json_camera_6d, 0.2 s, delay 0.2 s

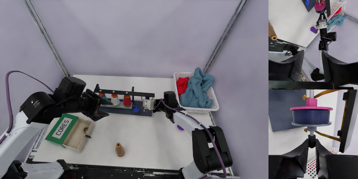R 145 84 890, -48 -13 87, 8 -99 -11, 17. L -118 81 580, 47 9 88, 38 -92 -11, 47. Camera 849, 0 -63 -77
{"right": {"position": [0.145, 0.084, 0.890], "rotation": [-0.873, -0.014, -0.488, 0.075, -0.992, -0.106], "gripper": 0.017}, "left": {"position": [-0.118, 0.081, 0.580], "rotation": [-0.793, -0.389, 0.469, 0.384, -0.917, -0.111], "gripper": 0.047}}

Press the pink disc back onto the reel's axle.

{"right": {"position": [0.144, 0.089, 0.902], "rotation": [-0.875, -0.024, -0.483, 0.071, -0.994, -0.078], "gripper": 0.000}, "left": {"position": [-0.118, 0.082, 0.580], "rotation": [-0.793, -0.389, 0.469, 0.384, -0.917, -0.109], "gripper": 0.048}}
